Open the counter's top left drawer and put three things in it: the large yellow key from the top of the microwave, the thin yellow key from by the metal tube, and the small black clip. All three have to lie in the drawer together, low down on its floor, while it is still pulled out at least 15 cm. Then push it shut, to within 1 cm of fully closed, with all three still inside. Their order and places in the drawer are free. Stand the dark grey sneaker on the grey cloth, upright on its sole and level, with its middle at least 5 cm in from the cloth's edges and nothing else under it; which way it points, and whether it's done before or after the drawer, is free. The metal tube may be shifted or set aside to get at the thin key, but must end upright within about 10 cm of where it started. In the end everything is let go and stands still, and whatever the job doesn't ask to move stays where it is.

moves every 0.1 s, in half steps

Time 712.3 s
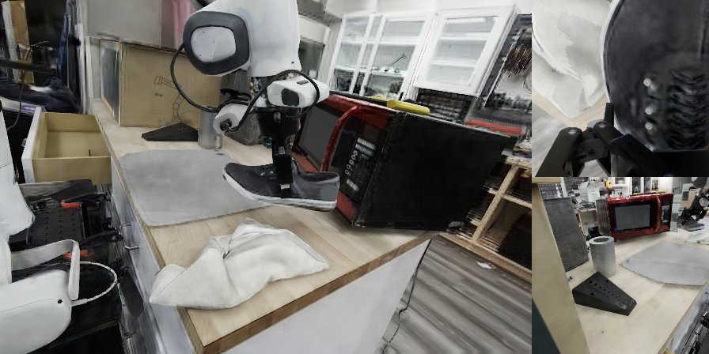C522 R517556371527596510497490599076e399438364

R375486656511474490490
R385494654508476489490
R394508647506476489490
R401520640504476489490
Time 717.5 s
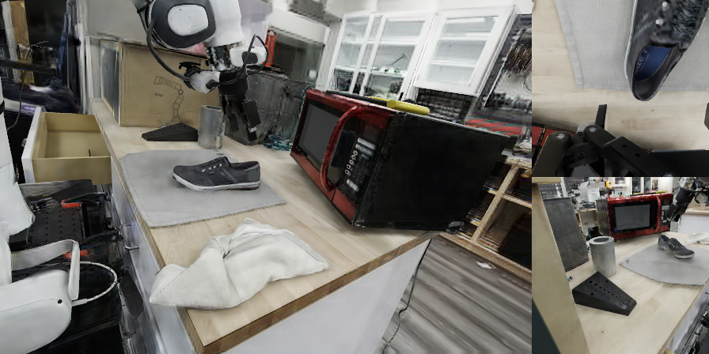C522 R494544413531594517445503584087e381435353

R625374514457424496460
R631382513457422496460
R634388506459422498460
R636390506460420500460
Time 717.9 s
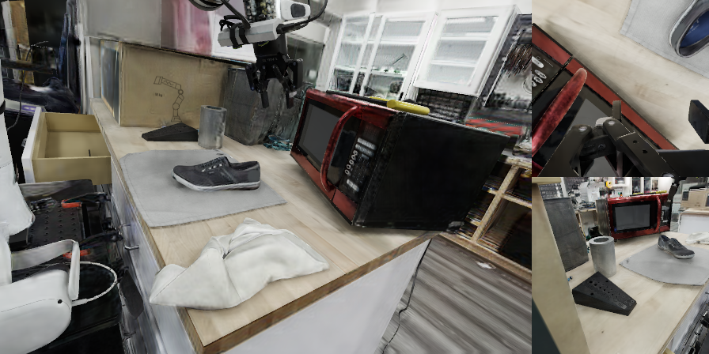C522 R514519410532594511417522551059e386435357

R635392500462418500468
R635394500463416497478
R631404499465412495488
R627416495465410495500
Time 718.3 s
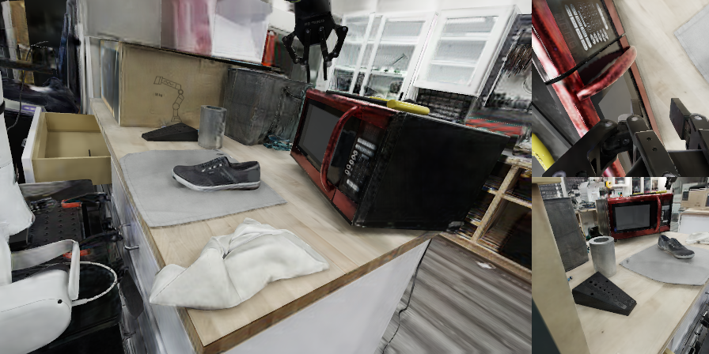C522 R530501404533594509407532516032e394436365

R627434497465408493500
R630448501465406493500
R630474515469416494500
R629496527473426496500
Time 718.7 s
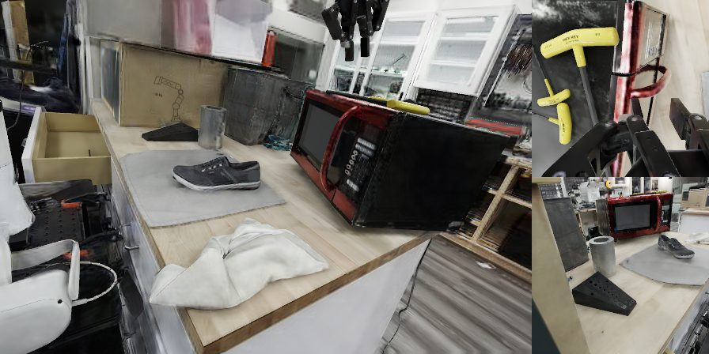C522 R549486396537592508414538467032e407442374

R614522546482448501500
R599538556488464504500
R567544559493476505500
R543540558497482507500
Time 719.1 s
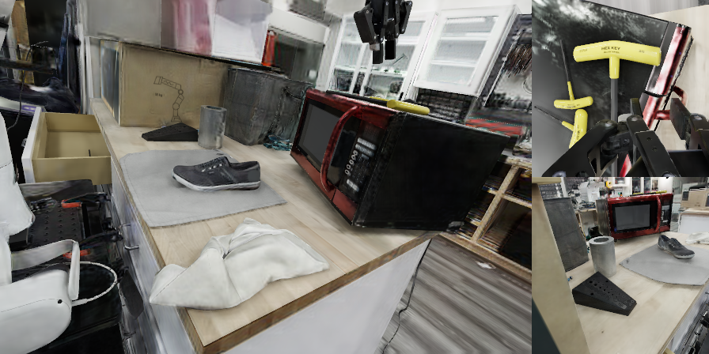C522 R561486395539592507420537452032e419450378

R520536556499486506500
R510530553501488508500
R504530552503488508500
R503532550503488508500
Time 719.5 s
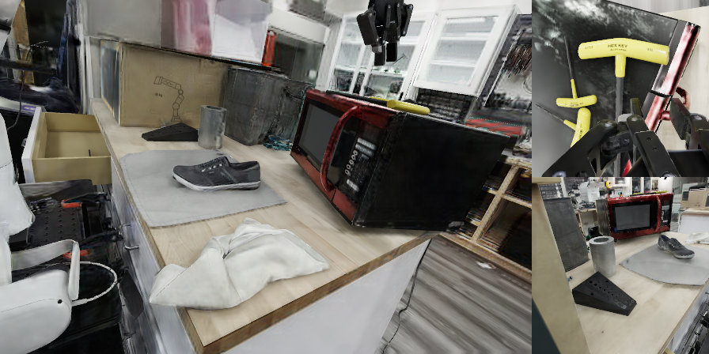C522 R562487398538592508421536450032e422452379

R506530542501492506500
R506524527501494504500
R504512514
hold
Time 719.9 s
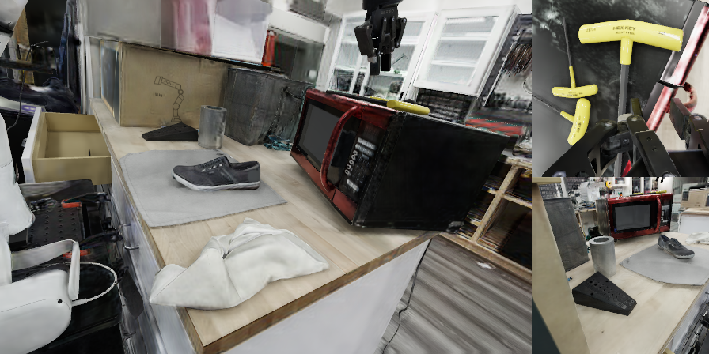C522 R563491403535593509422534448032e425455381

R497494496
R495492497
R496496499
R494498501
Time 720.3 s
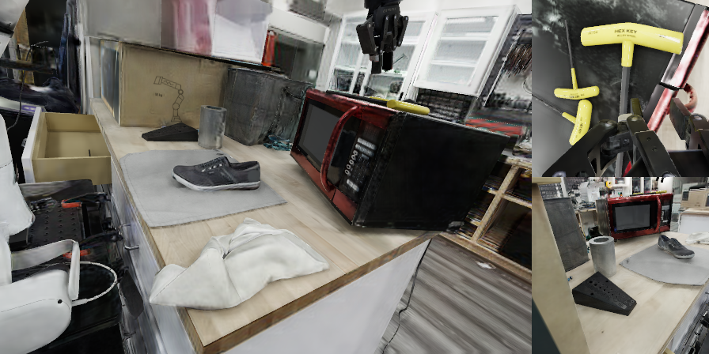C522 R564490402535593509422535448032e425455381

R494500503
R494500501
R494500501
R494500501
R494500501
R494500501
R496502499
R496502499
R496504499
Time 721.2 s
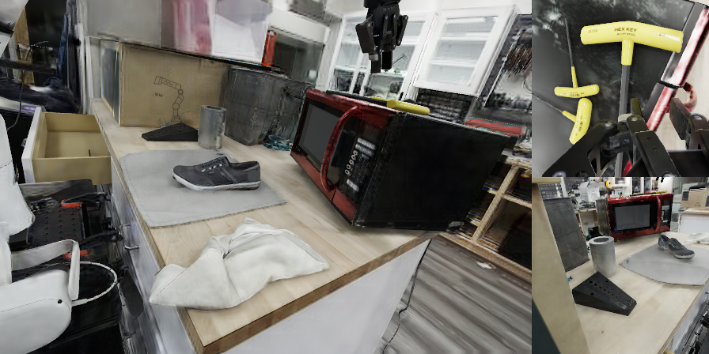C522 R563490402535593509422535448032e425455381

hold
hold
hold
hold
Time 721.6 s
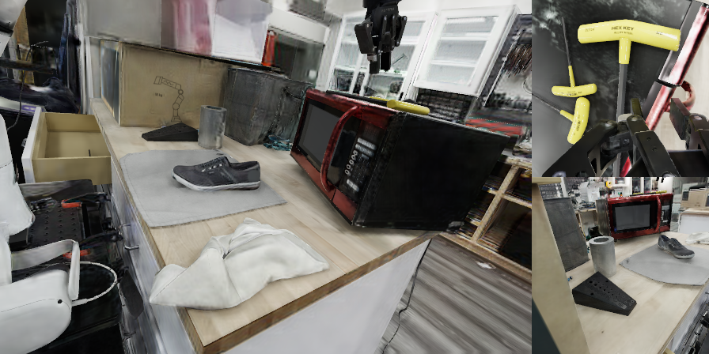C522 R563491402535593510422534448032e424454380

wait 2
R504498499
R504498499
R517512508507502503500
R529524516516502510500
R546544526522502513500
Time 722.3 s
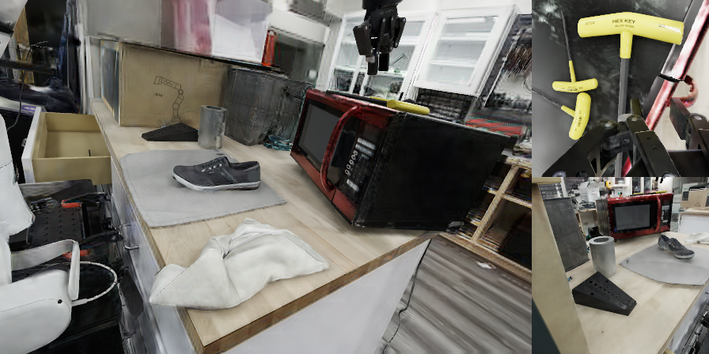C522 R563491404534593513422535449032e425454380

R563560527524504515500
R569568526518502512500
R565570527512502510500
R552560525507502507500
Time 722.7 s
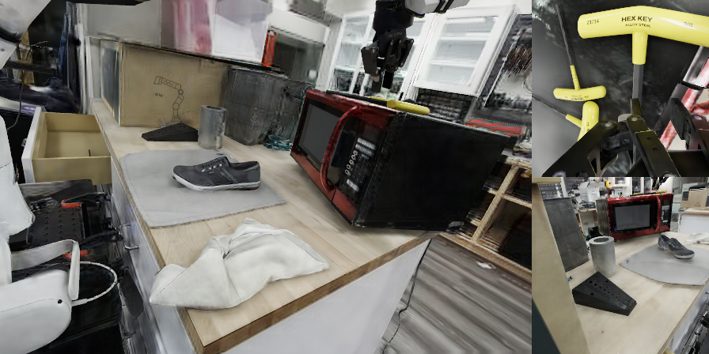C522 R569499407528593523419535453032e435464378

R542548522505502503500
R531536518
R522528515
R518520512
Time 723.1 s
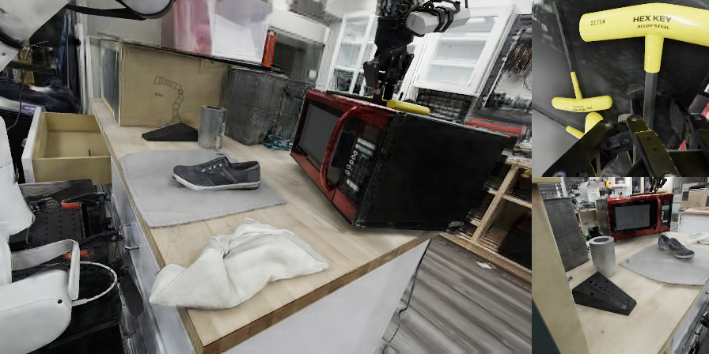C522 R573506409527594523419535454032e440470379

R517518508
R513516504e518526495
R508516503
R508516503
R508516503
R508516503
R508516503
R508516503
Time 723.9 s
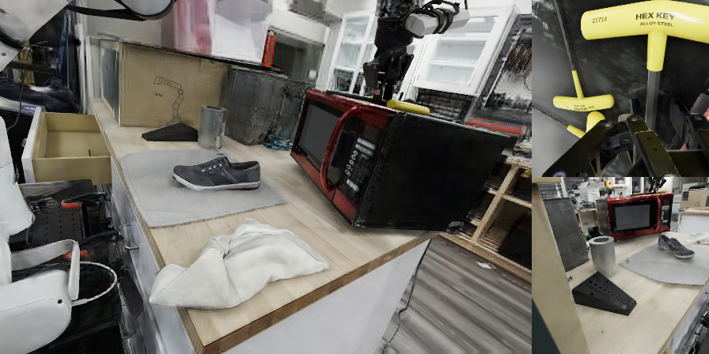C522 R573506410527593524419535454032e440471379

R508516501
R506516499
R506516499
R506516499
R508510499
R508502501
R508504501498500502490
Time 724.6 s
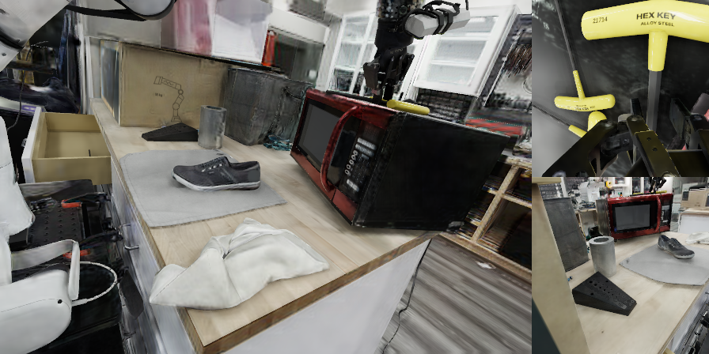C522 R573506410527593525418536455032e440471379

R506506501498500502490
R504506499498500502490
R500504498
R500506498498500502479
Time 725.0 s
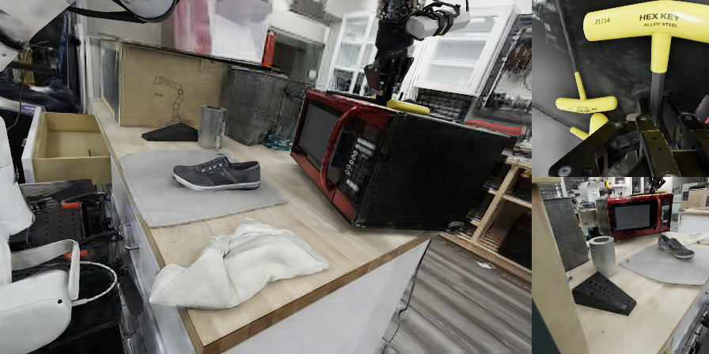C522 R574507410527593525418536455017e441472379

R500506498498500502481
R500506498498500502485
R500504498498500502490
R500504498498500502490
R500504498498500502490
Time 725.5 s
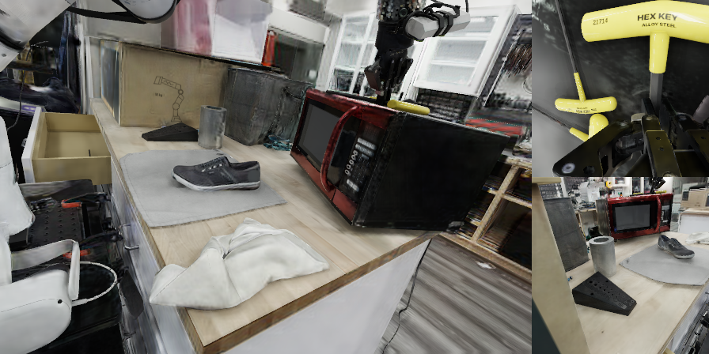C522 R574507410527593525418536455011e441472379

R500504498
R500504498
R500504498
R500504498
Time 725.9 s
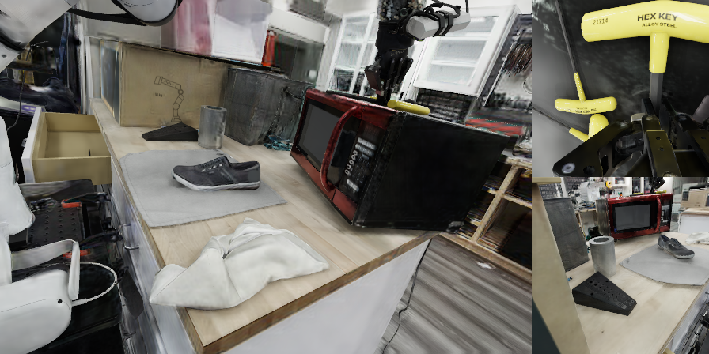C522 R574507410526593524418535455011e442473378

R500504498
R500504498
R500504498
R500504498
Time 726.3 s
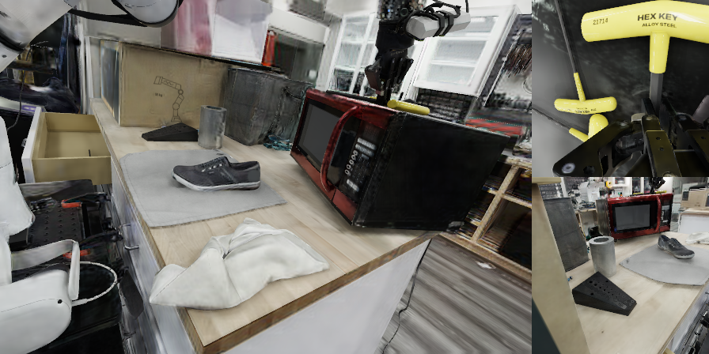C522 R574507410526593524418535454011e442474378

R489486492
R478470485
R454452476
R433436467
R419428470
R413430474
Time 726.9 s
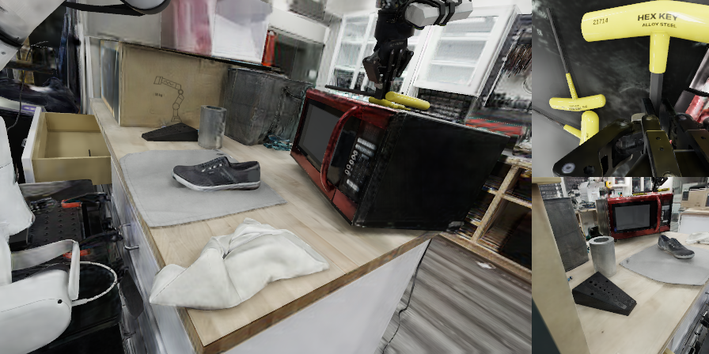C522 R569502407525594523417533456011e438467378

R429446484
R448466489501494496490
R467480493501494494490
R479486493501496494490
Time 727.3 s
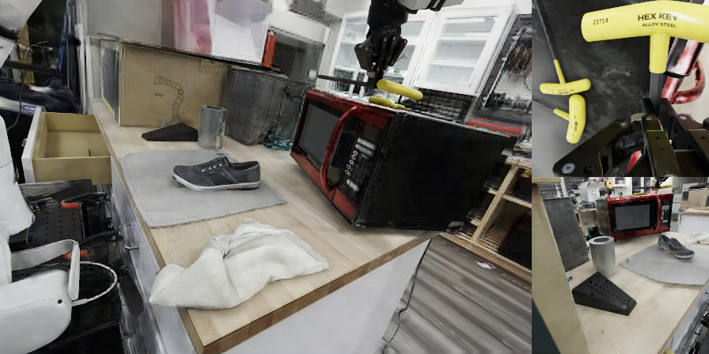C522 R563499406523594524416532456011e432460378

R485484494499496492490
R487478496499496492490
R485478496499498494490
R483488492
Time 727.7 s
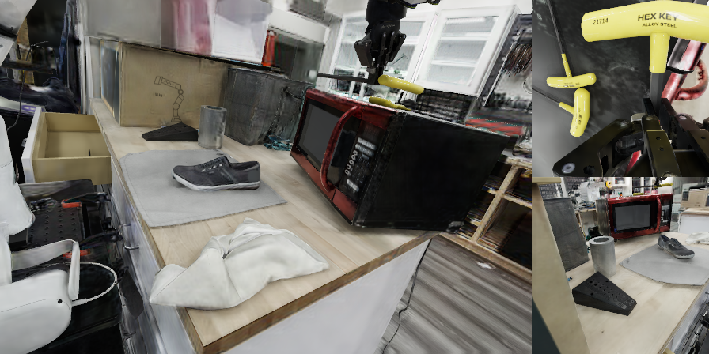C522 R563496407527593524418535454011e430458379

R486502488
R490514487
R497518490
R501514496
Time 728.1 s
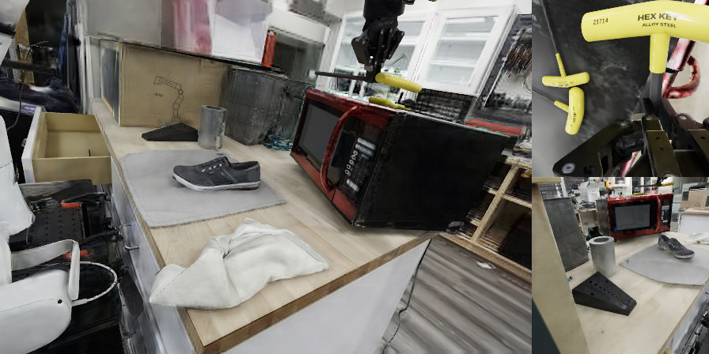C522 R561496405526593524418535455011e427456378

R504508501
R505500503
R505496503
R504496501
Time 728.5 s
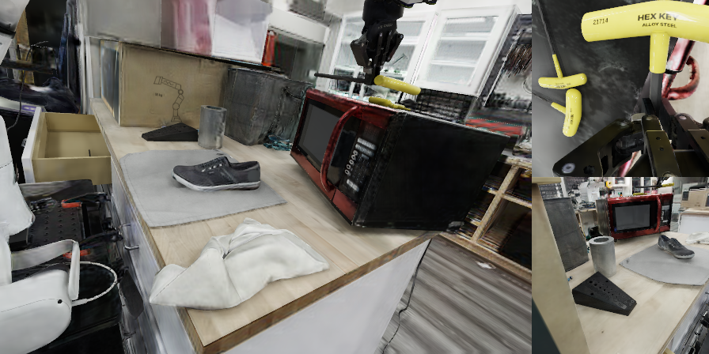C522 R561497405526594524418534455011e427456378

R504496501
R504496499
R504496499
R504498499
R504498499
R504500499
R504500499
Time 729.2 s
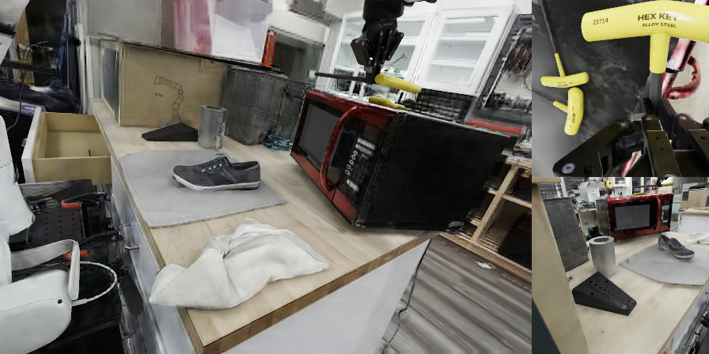C522 R561496405526593524418535454011e427456378

R504502499
R504504499
R504504497
R502504498
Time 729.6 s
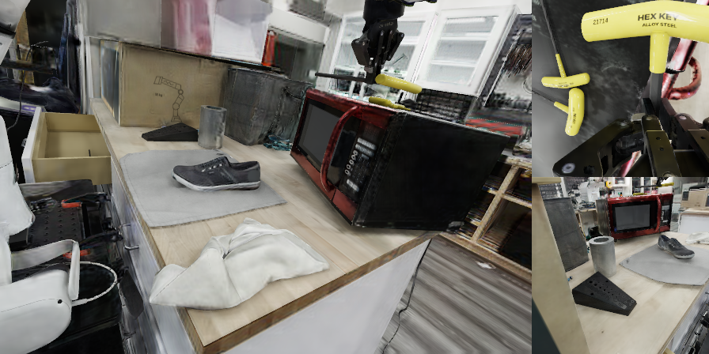C522 R562497405526593524418535454011e427456378

hold
hold
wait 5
R462496502
R428494503500498502490
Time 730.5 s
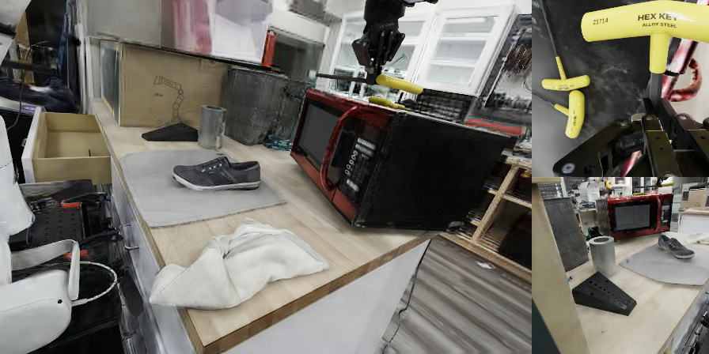C522 R562497405527594524418535455011e428456378

R370496521499496504490
R322500540501494506490
R291510561501492508490
R272524574503490510490
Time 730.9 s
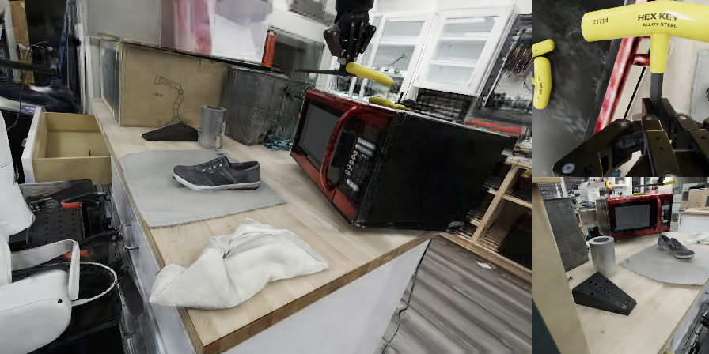C522 R543495410522595519417529452011e412445376

R269540579503490510490
R269552581505490507490
R273558580505488505490
R277560577505488505490
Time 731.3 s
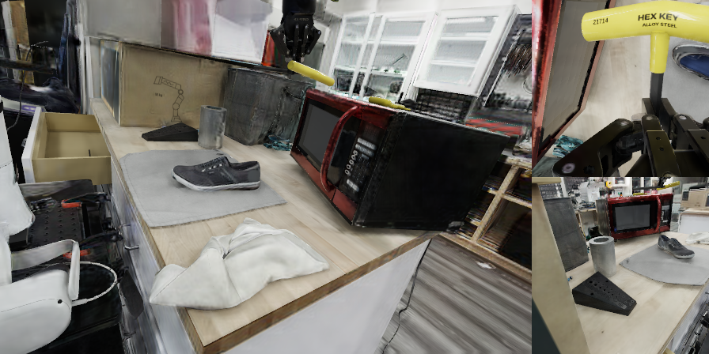C522 R514500423516597519417523450011e393436367

R280564573505488503490
R284564570504490501490
R287568564504490501490
R289570561506490499490
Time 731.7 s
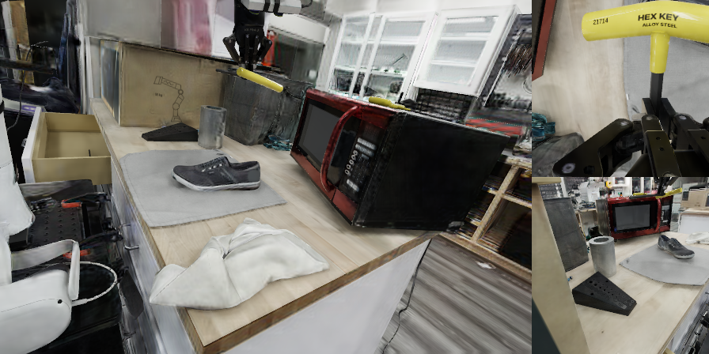C522 R489508433511598519418519447011e381434358

R292572555506492499490
R295574550506492499490
R298576544504492499490
R300576542506492499490
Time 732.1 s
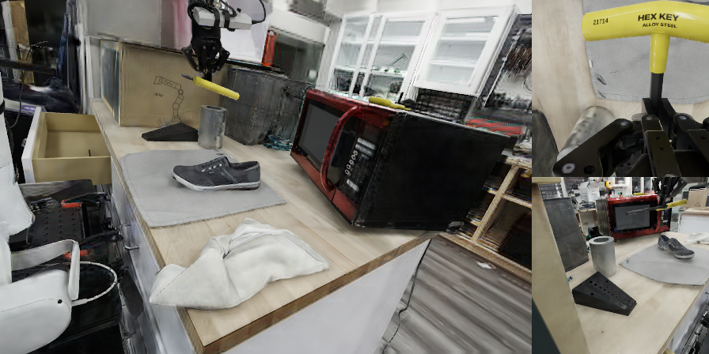C522 R457519444506598518419516443011e370435349

R302576539506492499490
R301576537508492501490
R301576535508494503490
R303578533510494502490
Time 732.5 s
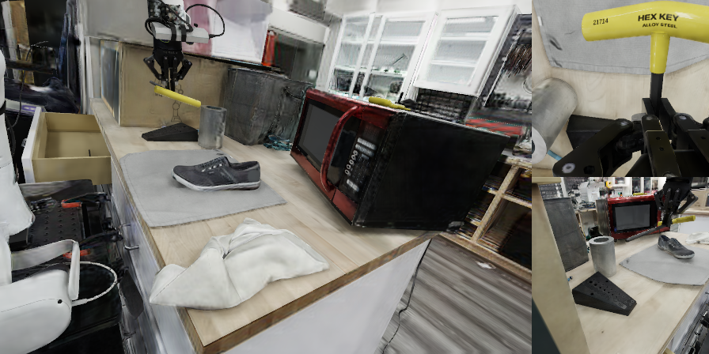C522 R429530452504598518421514440011e364436344

R304578529508494503490
R307578524508496503490
R311578522508496503490
R315576521509496505490
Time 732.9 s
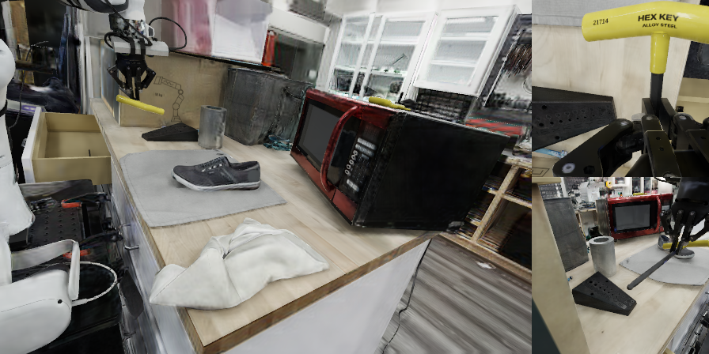C522 R403540458501598518422512439011e362437342

R317578521509494505490
R319578523509494505490
R322582526507494505490
R324586528505494507490
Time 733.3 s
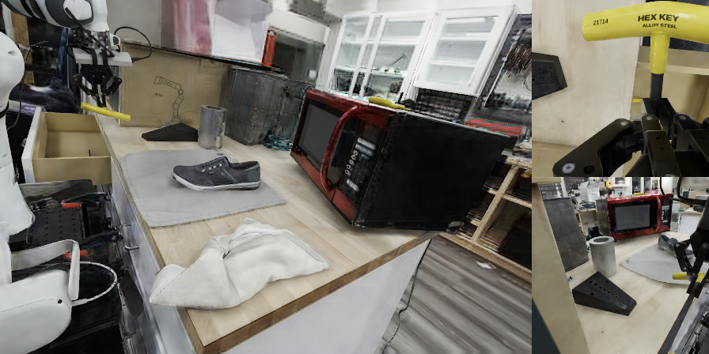C522 R371552463497598521424511436011e362436346

R327588536505494509490
R330590543504492512490
R349596557504490512490
R366602566502490512490
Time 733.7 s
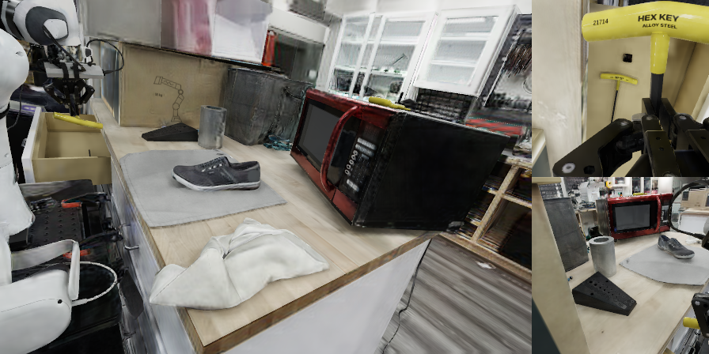C522 R346564469492597522427509433011e364435362

R402610565501492508490
R434614558501494504490
R459616549500496502490
R470616541500496500490
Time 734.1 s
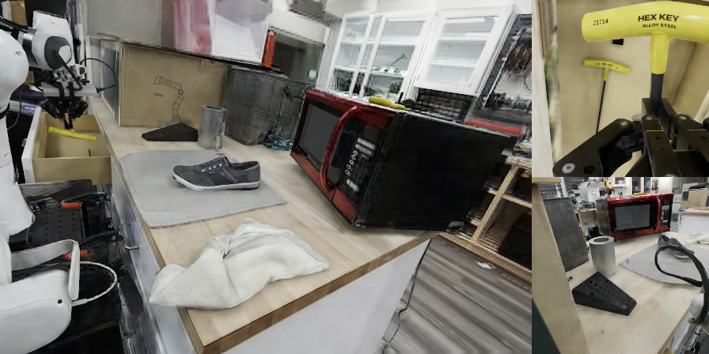C522 R337579477491597521428508431011e369438386

R476614532501498496490
R476614526501498494490
R474612518501498490490
R476610514500496488490
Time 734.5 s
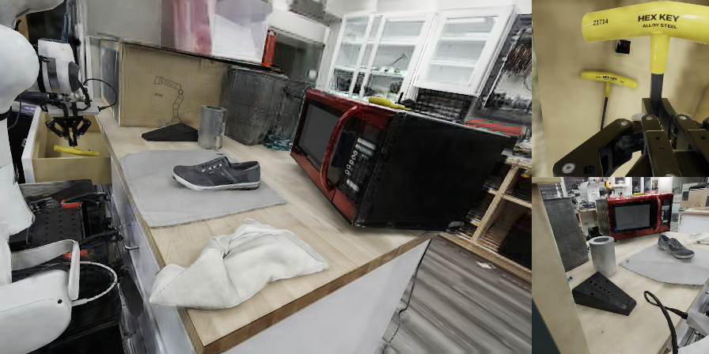C522 R336594481494598519428509431011e369446403

R481598511500496488490
R487588508500496488490
R493570505501496490490
R494556503501496490490
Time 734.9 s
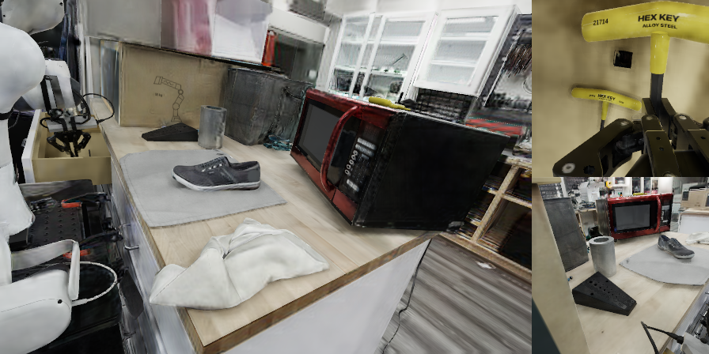C522 R335610482503599517428513431011e358455413

R496542499503496493490
R495532497503496493490
R493518495504494497490
R491506493504494499490
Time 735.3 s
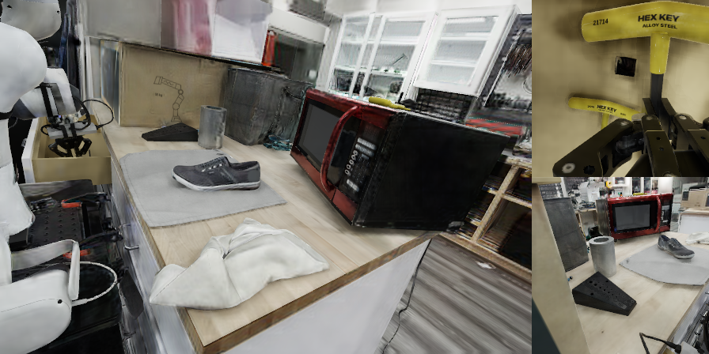C522 R336615483506598516429516432011e353459416

R491498493504494501490
R493494491
R492494489
R492494487
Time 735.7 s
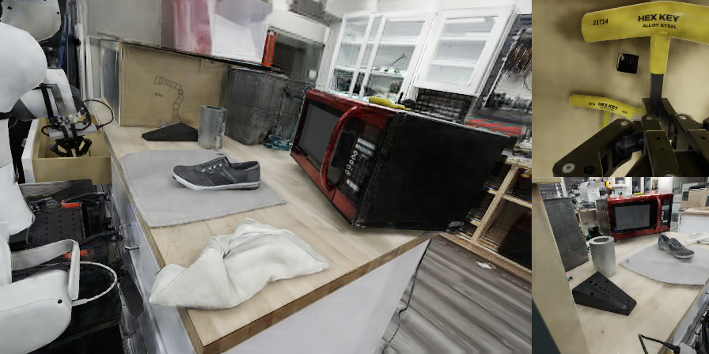C522 R335616484506598518430517431011e353460416

R494496485
R498496484
R500496486
R503496492
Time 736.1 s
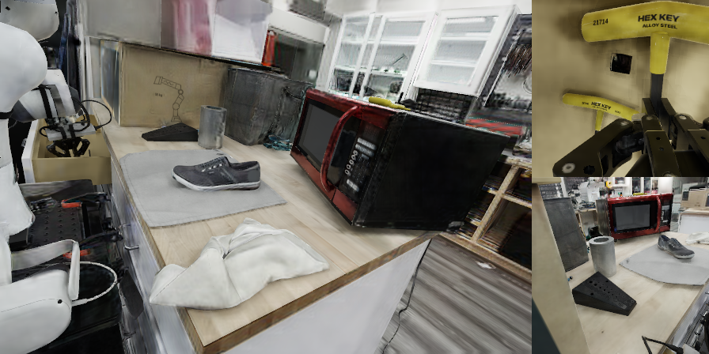C522 R334616483505598518431517430011e352460416

R503494495
R502492500
R500492500
R500492500
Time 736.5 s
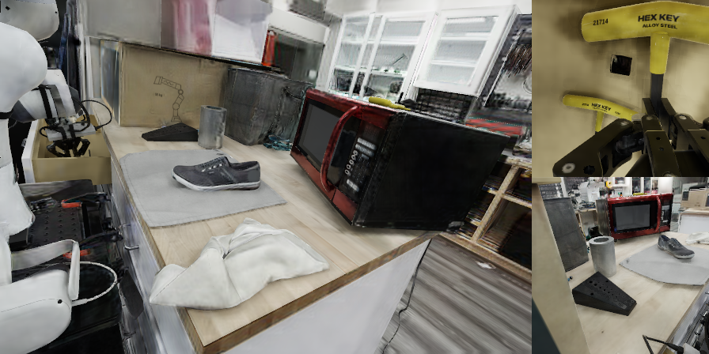C522 R335616482505598518431517430011e352460416

R500494498
hold
hold
hold
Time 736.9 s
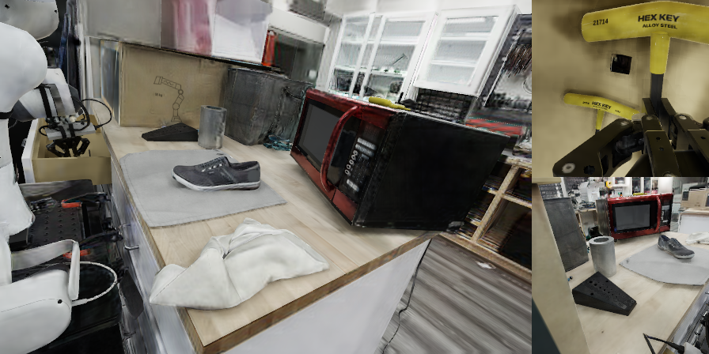C522 R335615482505598519430517430011e352459415

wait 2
R500508500
R500514500
R500516500
R500518502
R500518502498500498514
R501518504498500500514
R498496502501500504514
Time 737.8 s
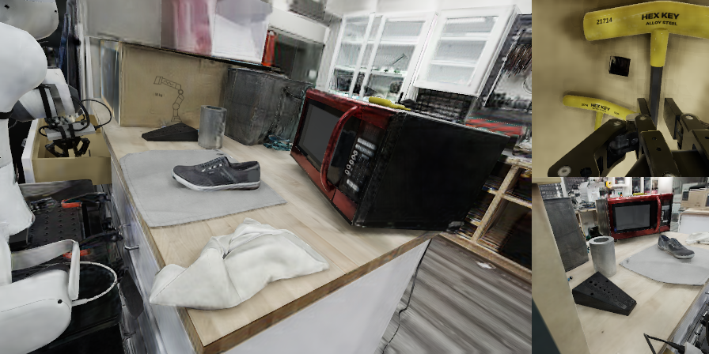C522 R335615482505598518430517430022e352459415

R498476500501500506500
R499444494503500510500
R502416486504502514500
R506384461507504509475
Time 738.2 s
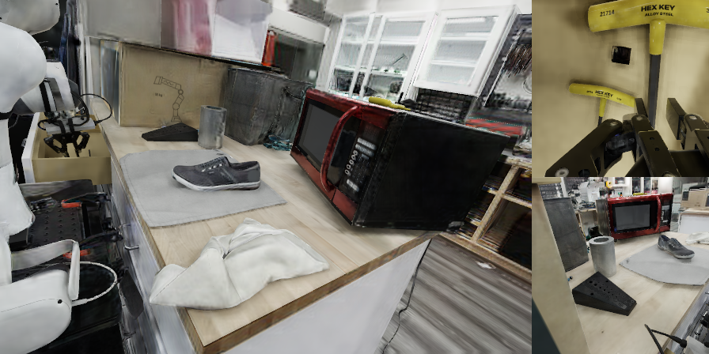C522 R334608482501598521429516431023e356454411

R510362442509506505475
R489366411509508495479
R467376388508512485489
R424406372505514479500
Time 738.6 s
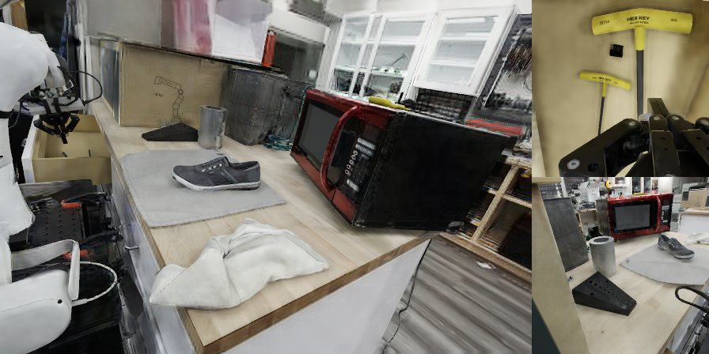C522 R332589472505596526427521435000e359442393

R392430368505516479500
R376474383509516476500
R374510399510518474500
R393570433516518469500
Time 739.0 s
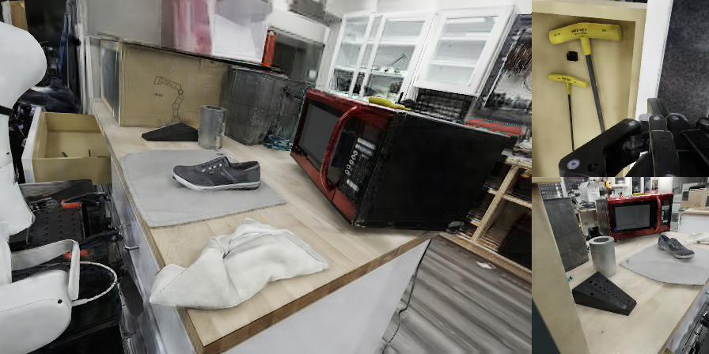C522 R313584452517594529426532441000e357438380

R406616467521518467500
R452646515522514470500e340592592
R489662550519512475500e347608603
R524630569513510480500
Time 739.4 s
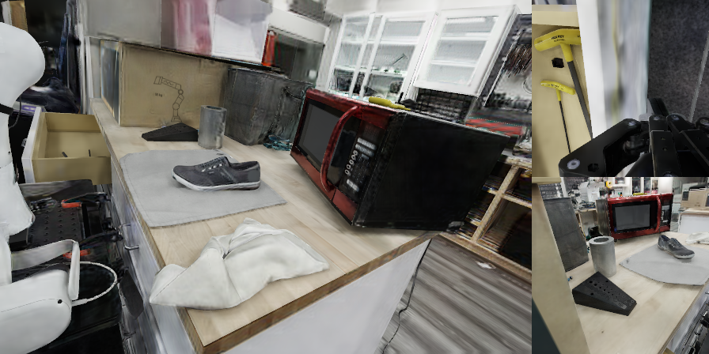C522 R307599449531587538427547450000e341445386

R543594574510508482500
R547554570510504482500
R546528564510502482500
R556518565511502480500
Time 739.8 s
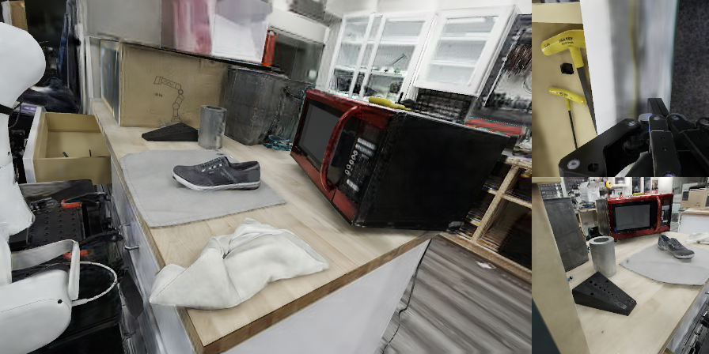C522 R313606456537584540429554454000e335452393

R578514573514502474500
R598514587518504469500
R611514597519504467500
R616512600519504465500e474544544
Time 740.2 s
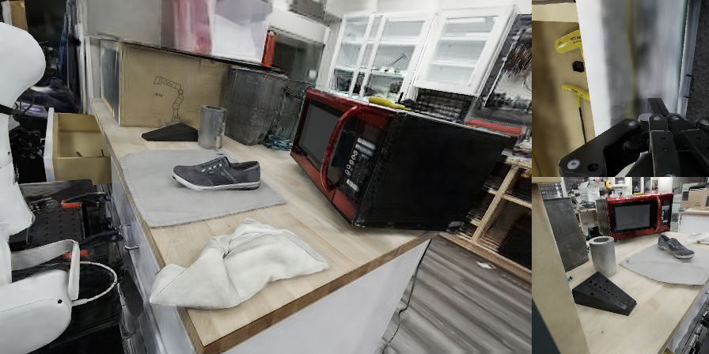C522 R324606464546576545435564459000e333454395

R614512598519504465500e474548546
R609512595519504465500
R606514591517504467500
R604516590517504467500
